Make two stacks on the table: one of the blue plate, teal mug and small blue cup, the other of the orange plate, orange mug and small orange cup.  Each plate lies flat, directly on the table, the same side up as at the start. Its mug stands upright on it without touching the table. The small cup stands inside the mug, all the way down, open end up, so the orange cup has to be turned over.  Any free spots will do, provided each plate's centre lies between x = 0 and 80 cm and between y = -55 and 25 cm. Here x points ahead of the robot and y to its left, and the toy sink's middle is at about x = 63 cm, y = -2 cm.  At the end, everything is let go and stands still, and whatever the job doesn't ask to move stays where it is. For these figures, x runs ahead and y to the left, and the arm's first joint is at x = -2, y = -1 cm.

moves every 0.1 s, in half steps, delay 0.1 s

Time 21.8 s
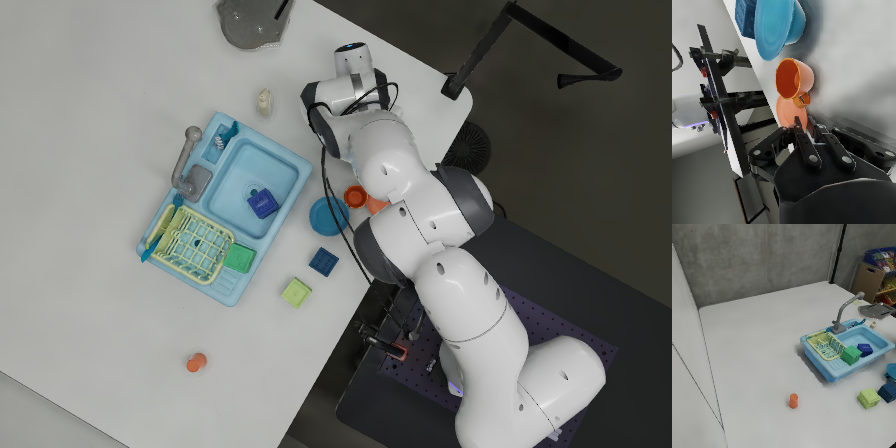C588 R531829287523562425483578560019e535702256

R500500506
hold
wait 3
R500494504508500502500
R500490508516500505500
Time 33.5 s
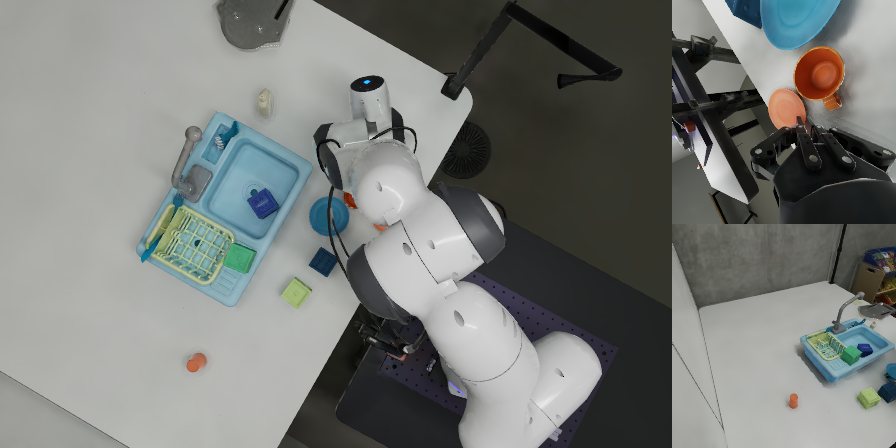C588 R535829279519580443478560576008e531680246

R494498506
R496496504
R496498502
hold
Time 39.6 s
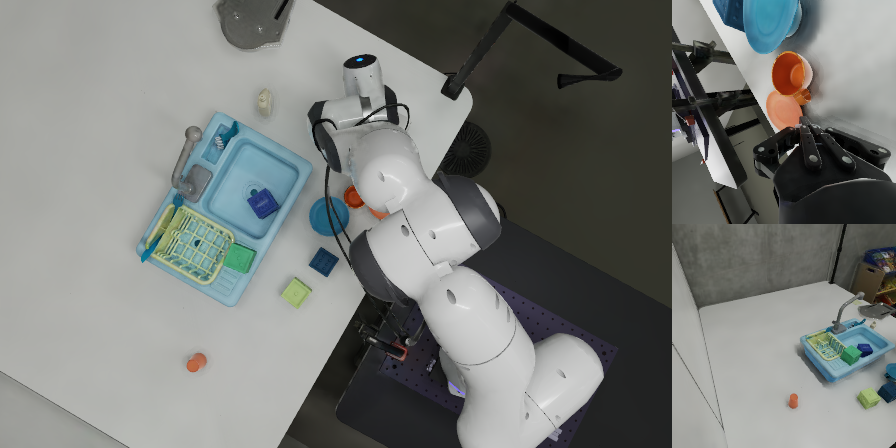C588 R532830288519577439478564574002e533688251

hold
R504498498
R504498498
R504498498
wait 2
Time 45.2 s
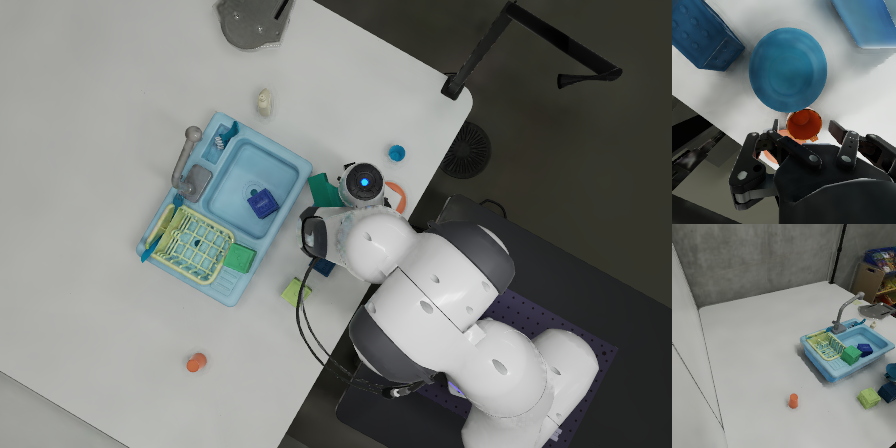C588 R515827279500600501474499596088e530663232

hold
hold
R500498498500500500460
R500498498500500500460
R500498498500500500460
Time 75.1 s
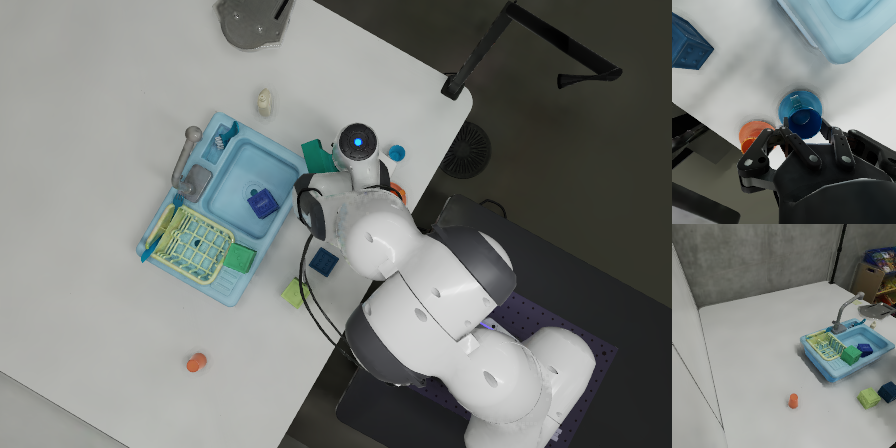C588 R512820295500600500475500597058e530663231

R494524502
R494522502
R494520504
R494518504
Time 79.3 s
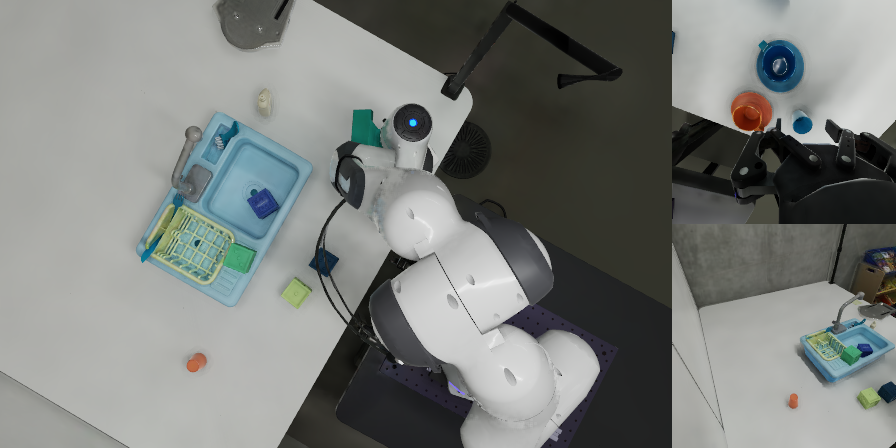C588 R537815304500600502511498599080e538659235

R516522507496518500500
R507522510498516500500
R499522512498514500500
R495524514498514500500
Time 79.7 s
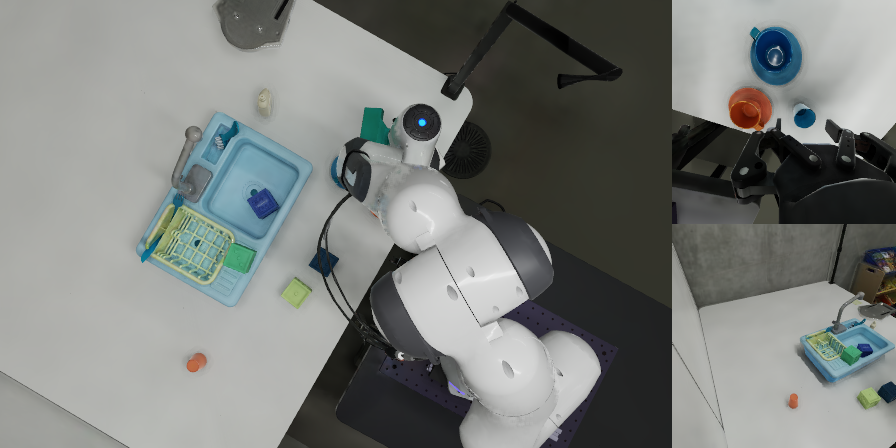C588 R541818304500600501518499598080e538661237

R493526516500514500500
R493526516500514500500
R493520516500512500500
R495514518500508500500
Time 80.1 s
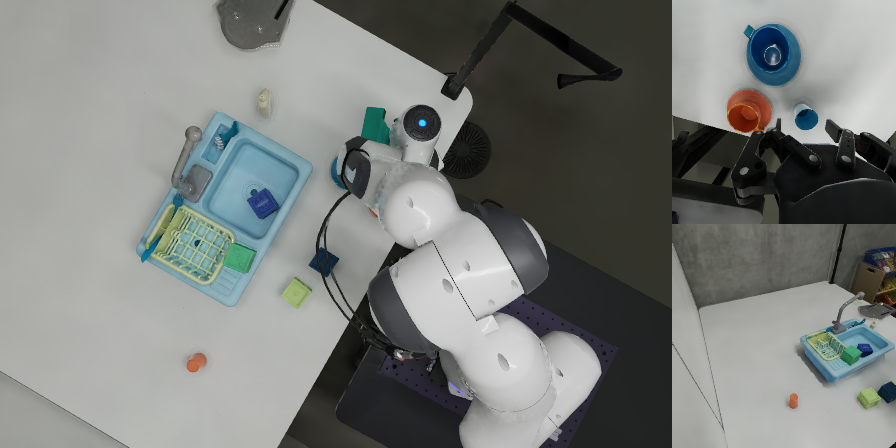C588 R541821303500600500522500597080e538662238

R493510518500506500500
R491506517
R491506515
R491506513
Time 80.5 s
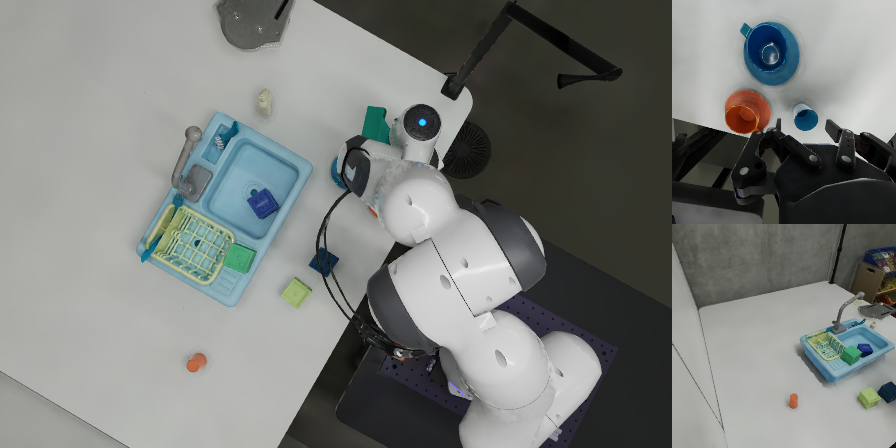C588 R541821304500600500524500597080e538663239

R493506512
R496506506
R498504502
hold
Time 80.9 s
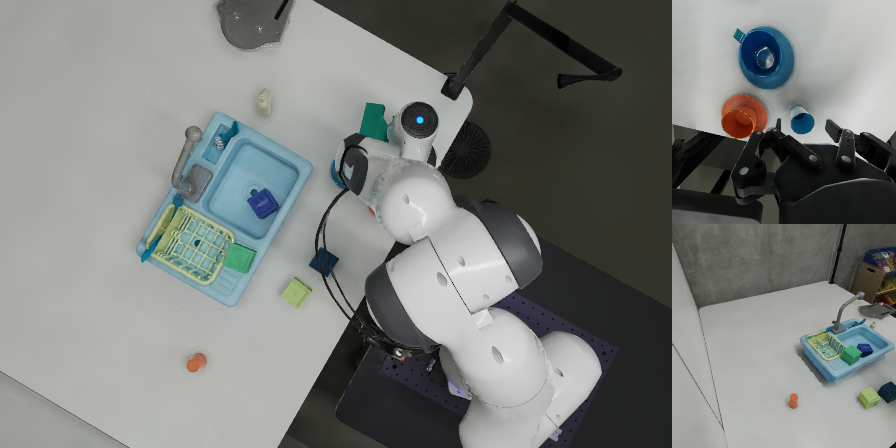C588 R540822306500600501525499597080e537665240

hold
R498496498
R500496498
R500496498
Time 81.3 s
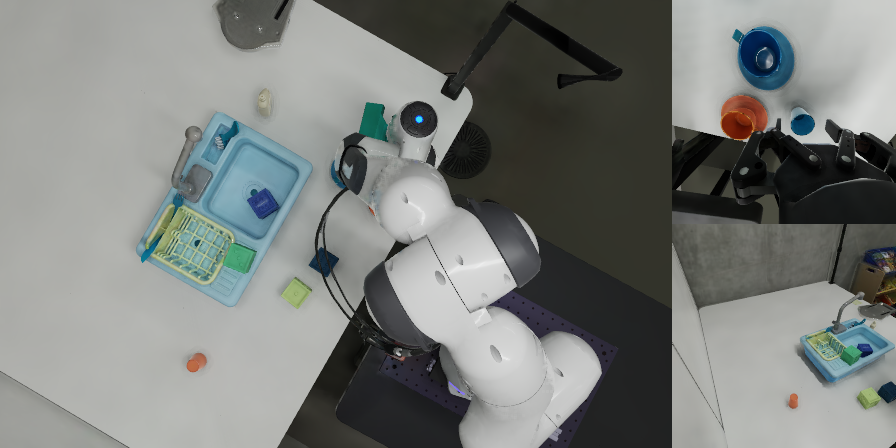C588 R540823306500600500526500597080e537665240

R502496498
R502496498
R502496498
R502496498
R500496498
R500496498
R500496498
R500496498
R500496498
R500496498
R502496498
R502496498
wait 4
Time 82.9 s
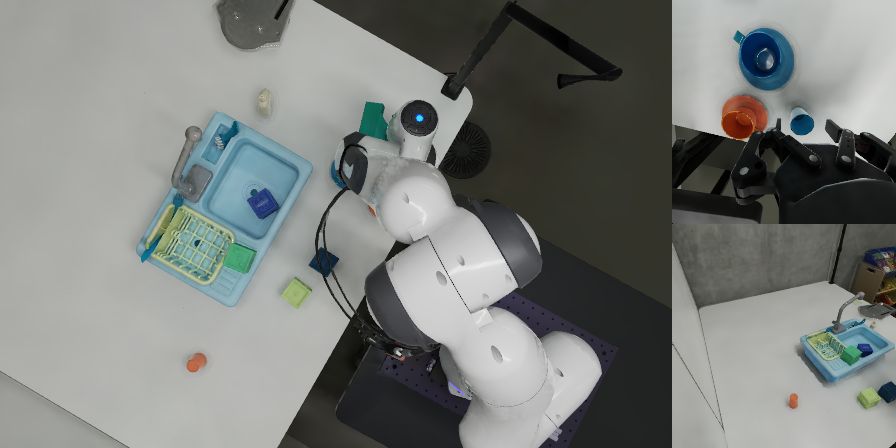C588 R540822306500600500525500597080e537665240

hold
hold
hold
hold
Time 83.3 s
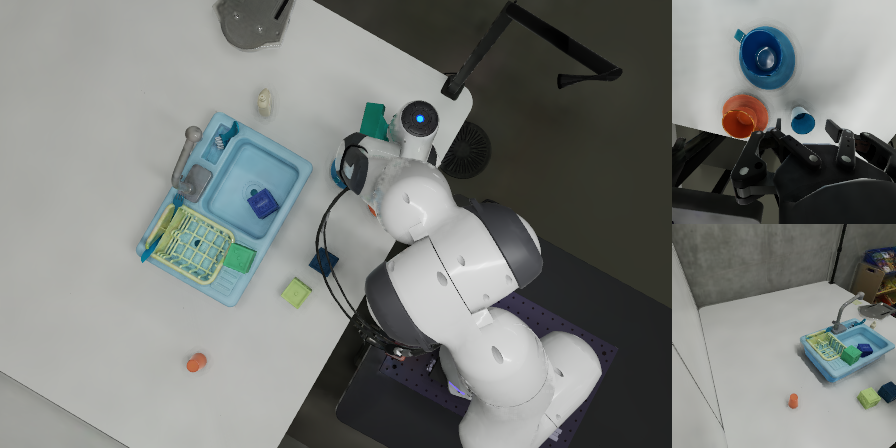C588 R540822305500600500525500597080e537665240

hold
R500500502502500500460
R500500502502500500460
R500500502502500500460
R500500502502500500460
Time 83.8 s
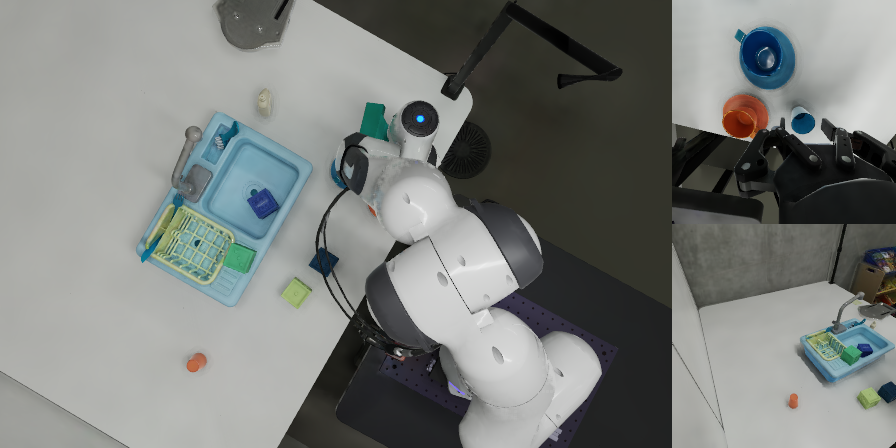C588 R540822305500600500525500597063e537664240

R500502502502500500460
R500502502502500500460
R500502502502500500460
R500502502502500500460
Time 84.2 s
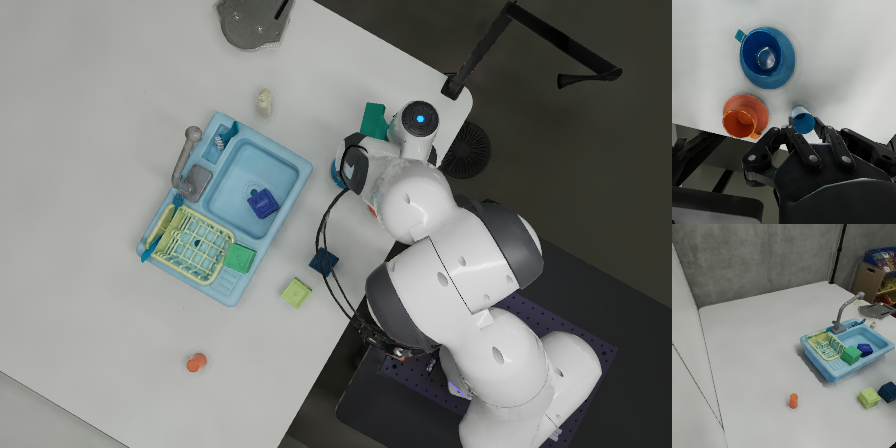C588 R540822305500600500526500597041e537664240

R498502502500500500460
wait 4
R496474500500496500490
R494448500500492500490
R469420490500474500490
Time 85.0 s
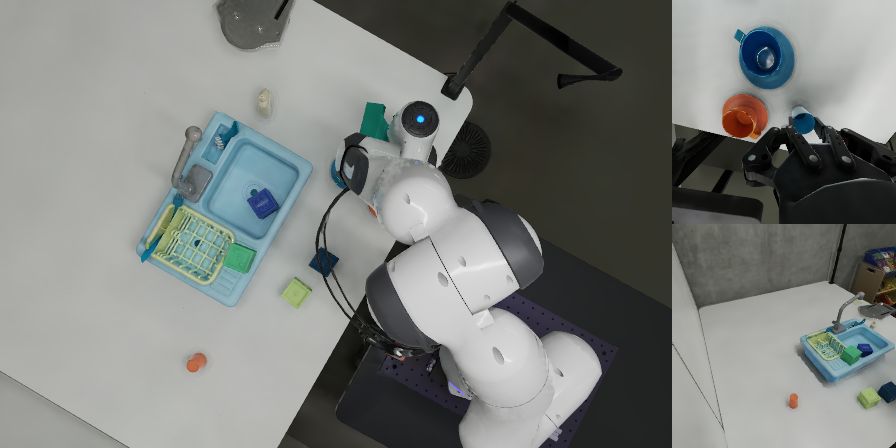C588 R540821306500600500525500597041e537663239

R443398474498460500490
R422410459496454500490
R413430450496456500490
R421452449496458498490
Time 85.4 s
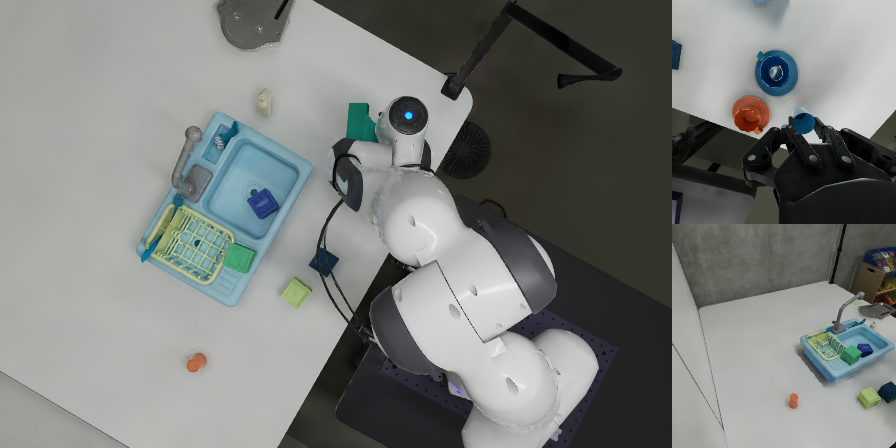C588 R531810305499600502508498600041e538657232

R435476456496462496490
R450490465496468496490
R462498472496472496490
R469500478496476496490
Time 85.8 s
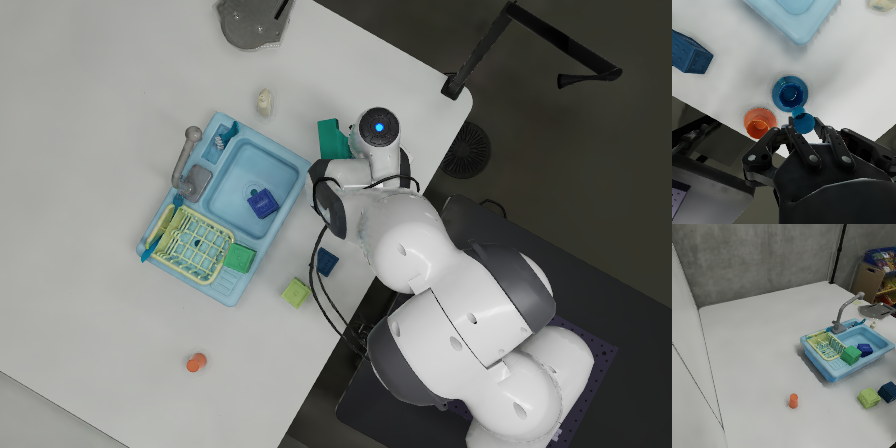C588 R518806300499600502490498600041e536653226

R473500482496480498490
R483500487496486498490
R485502491496488498490
R486506493496488498490
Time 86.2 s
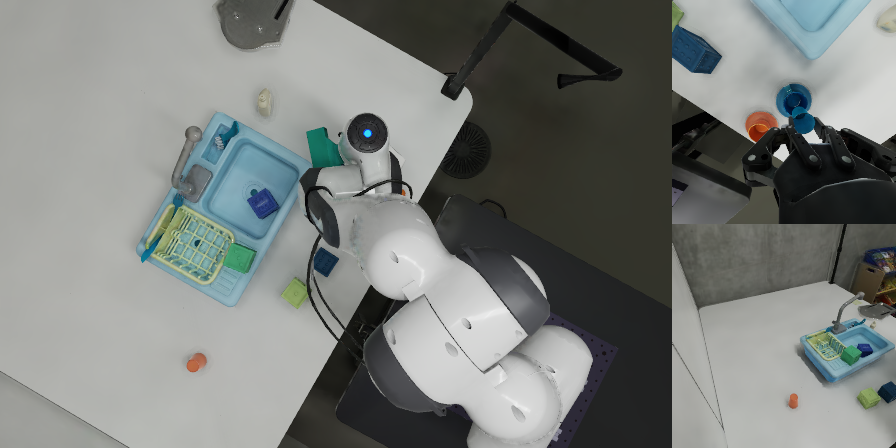C588 R514806297499600502482498598041e535653225

R484508495496488498490
R484512495496488498490
R484514497498488498490
R486516501498488496490
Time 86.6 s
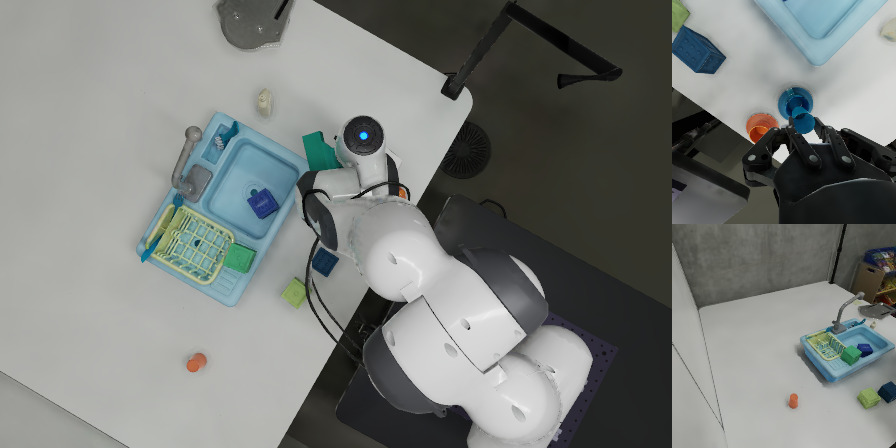C588 R512806296499600501478499598041e535653225

R490514503498490496490
R496514508498494496490
R497512510498494496490
R499512510498496496490
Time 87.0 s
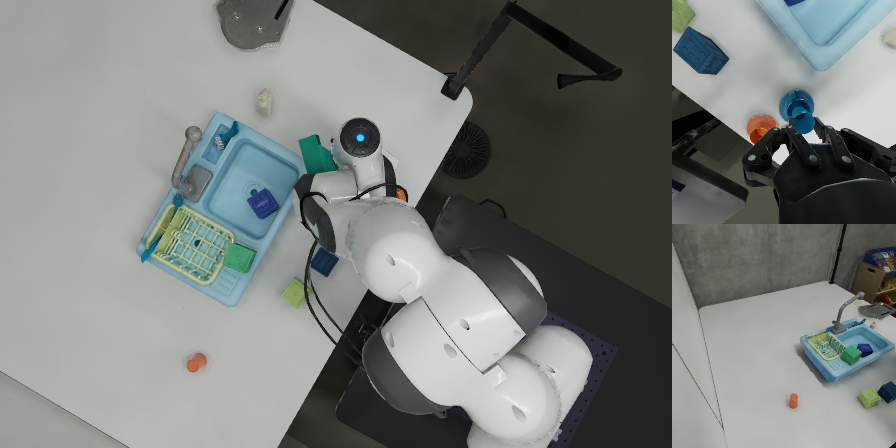C588 R511807295498600501476499597041e534654224

R499512510
R500512508
R500512508
R502510506
R502504504
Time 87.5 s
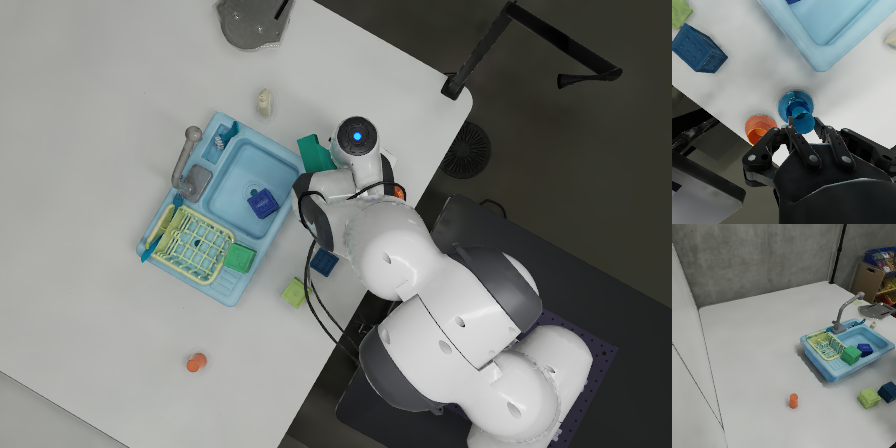C588 R511808296499600500474499597041e534655225

R504500502
R504496500
R502496498
R500496498
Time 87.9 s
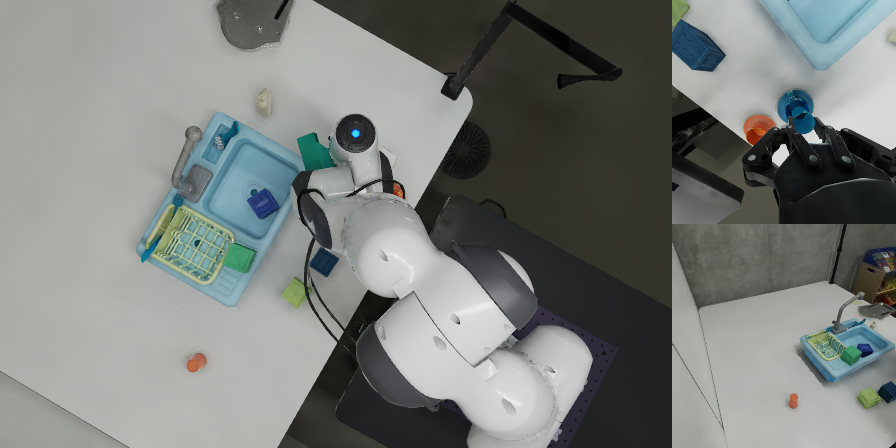C588 R511809296500600500474500597041e533656226

R498496496
R498496496
R498496496
R500496496
R500498498
hold
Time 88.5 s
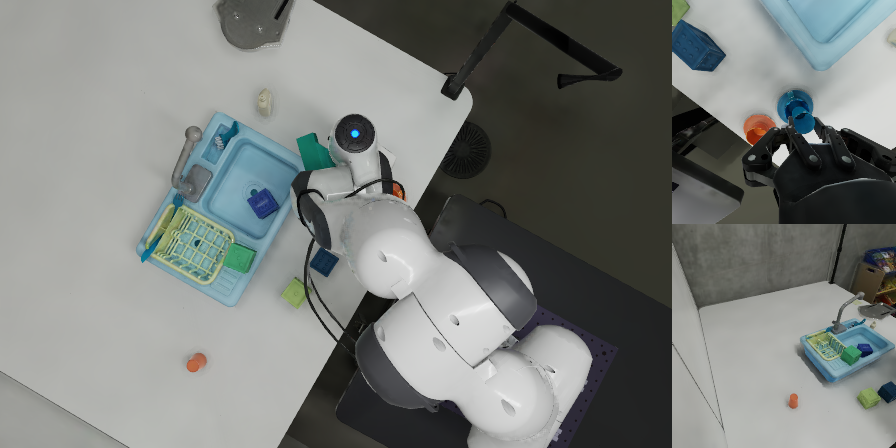C588 R511809296500600500474500596041e533656225

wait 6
R502510496
R502522496
R502534496
R500546498
R498556500
R498562506
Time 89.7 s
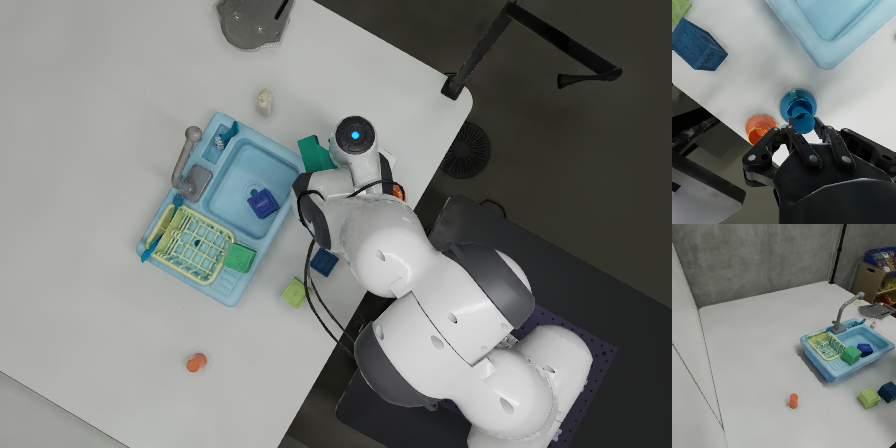C588 R512811295501600499474502597041e532657226

R495562512
R493558518506498504490
R493546520506498504490
R493534520504498504490
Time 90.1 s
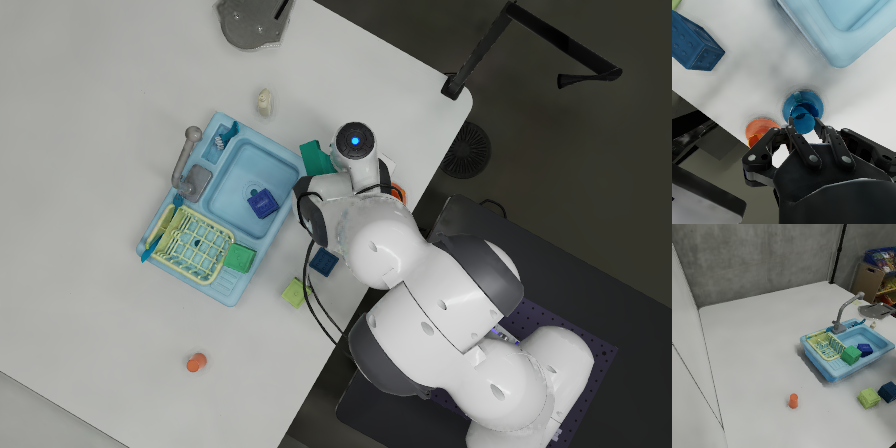C588 R512817293501600498475502597041e531660228

R493526520
R491520519
R489518517
R491520515
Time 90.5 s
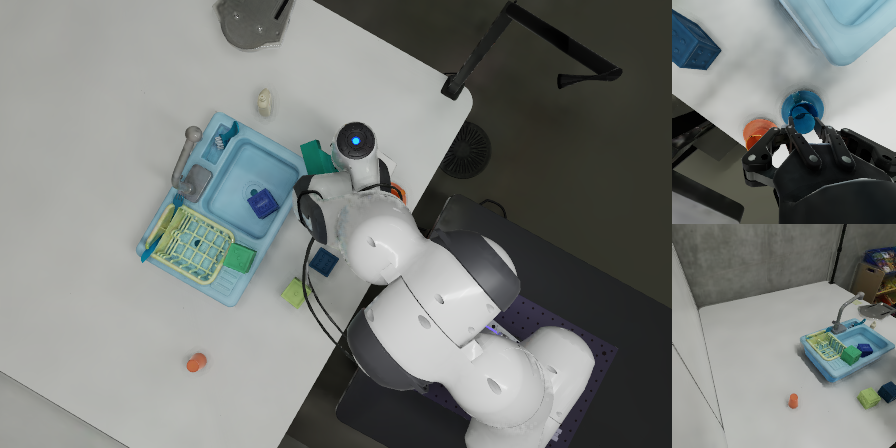C588 R512818294501600499475502597041e530661230

R493518514
R497516510
R500510506502500500521
R498502502502500500521
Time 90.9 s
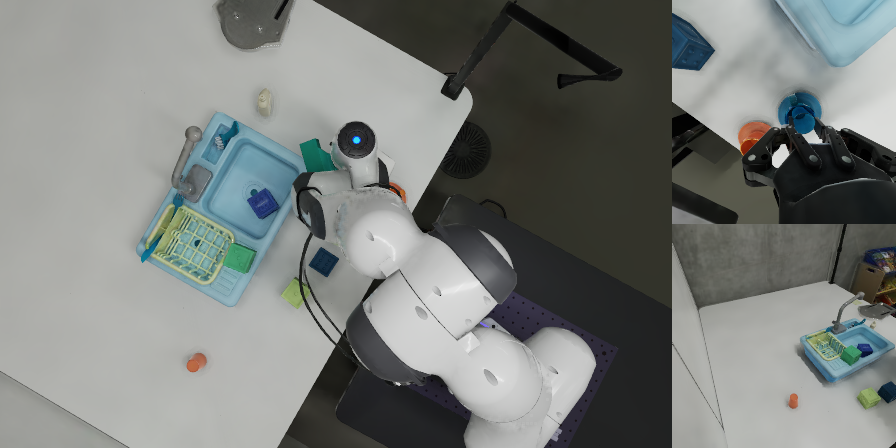C588 R511820296500600500474500597041e530663231

R498498500502500500521
R500498498500500500515
R500498498500500500506
hold
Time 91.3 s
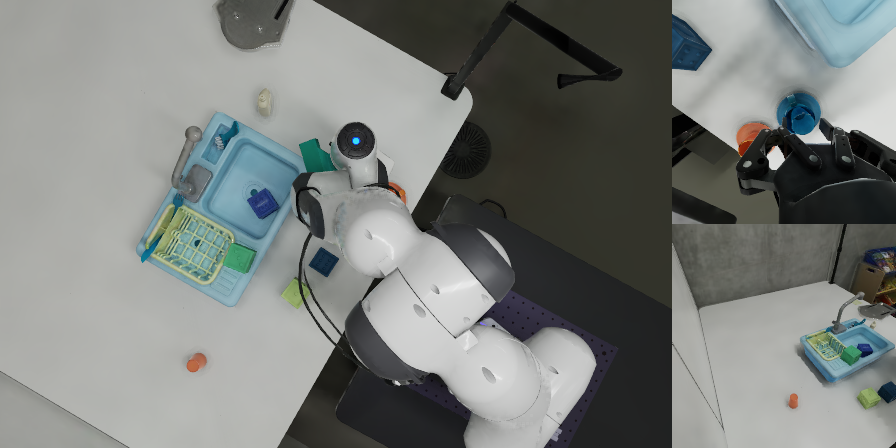C588 R511821296500600500474500597062e530663232

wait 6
R500472498
R500446498
R495404488496496504500
R490368471490492505500
R474354438485488509500
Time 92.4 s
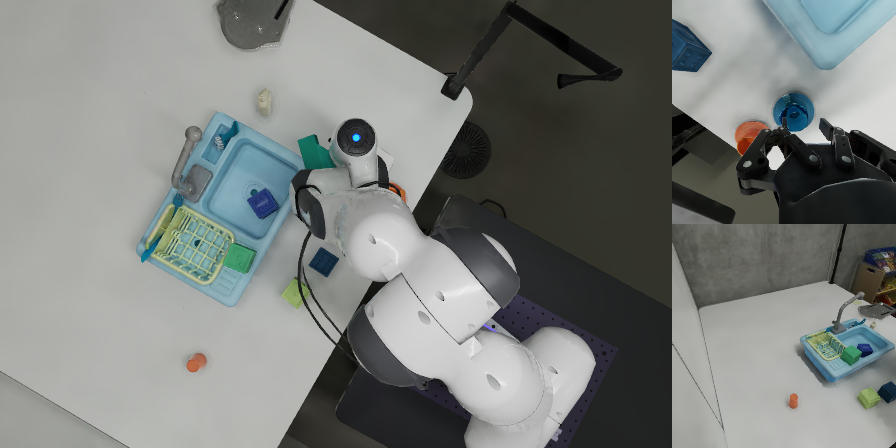C588 R510815298498600501473498596062e531660229

R461354411483488511500
R456380395483488511500
R461410391483490509500
R466432396486492505500
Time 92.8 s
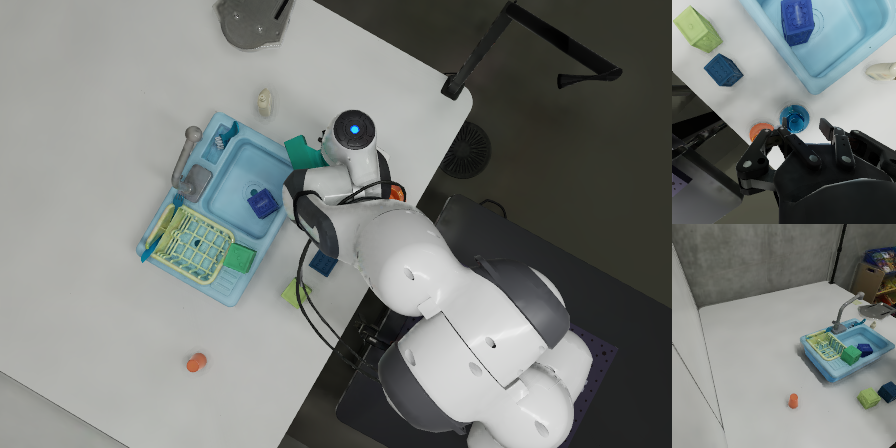C588 R501796290490599495467501594062e539648220

R483458419490496501500
R479466421490496501506
R473468418490494501506
R464466410488494503505
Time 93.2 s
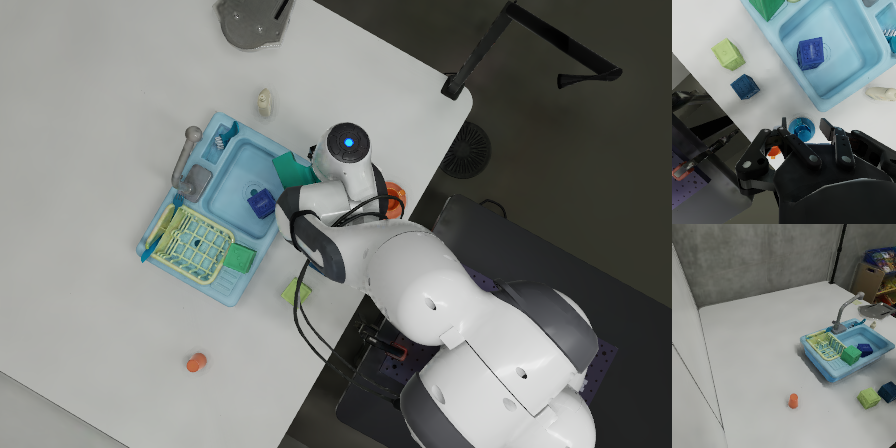C588 R495790280487599491462504593066e544643215

R471470426490496503500
R469470422490498505500
R465472418488498505500
R458472409488496507500
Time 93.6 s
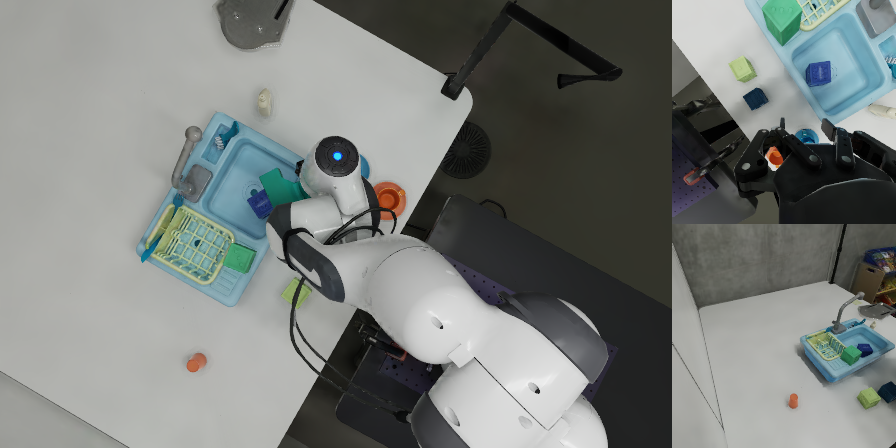C588 R488787272484598487458505591069e546641211

R467476424490498505500
R465480422490498505500
R463482418488496507500
R458482409488496507500
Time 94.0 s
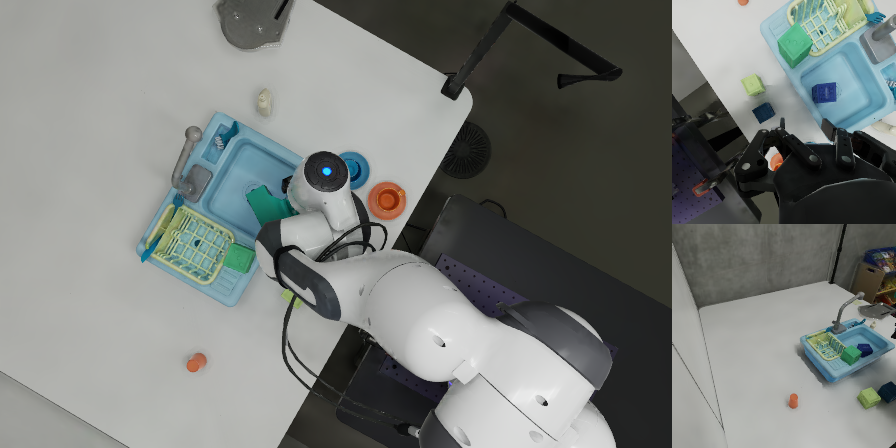C588 R481784262481597483456506589069e547640209

R469484426490496505500
R469486424490494505500
R465488422490494507500
R457488413489492509500
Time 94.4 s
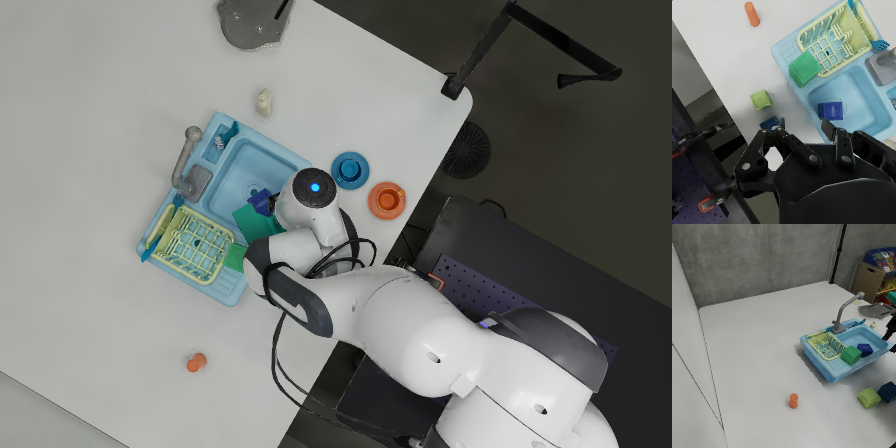C588 R473783253477595480453508588069e546639207

R470490428492494507500
R468492428492494507506
R464494428492494507506
R457496419492492507505
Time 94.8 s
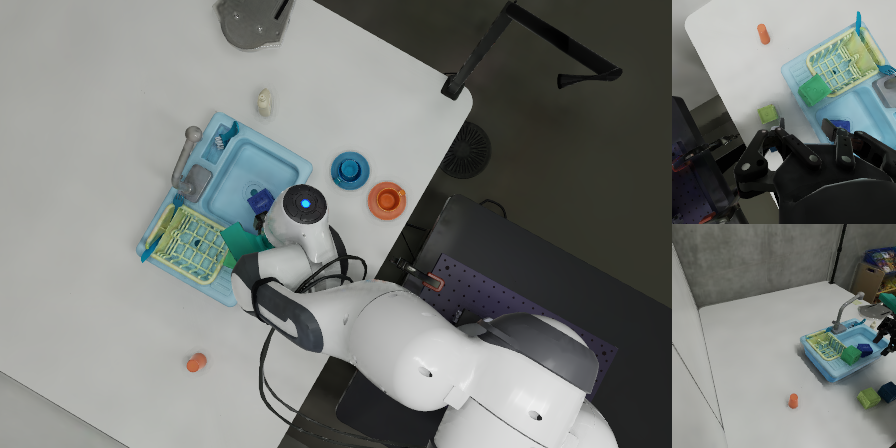C588 R466783243473593475450509586072e545639205

R466496436494494506500
R462500436494494506500
R454504435496494508500
R446508429495494510500
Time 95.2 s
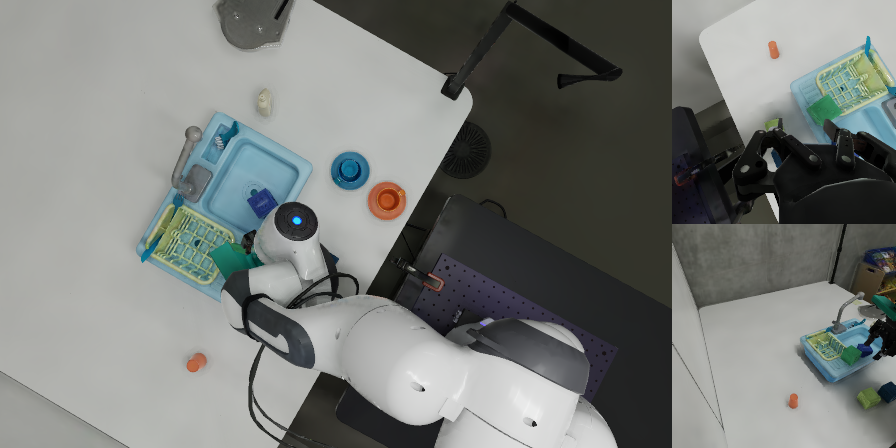C588 R460782232470591470447510584075e544639203

R455512445496496508500
R453518445496494506500
R449524445496494506500
R440528436496494508500
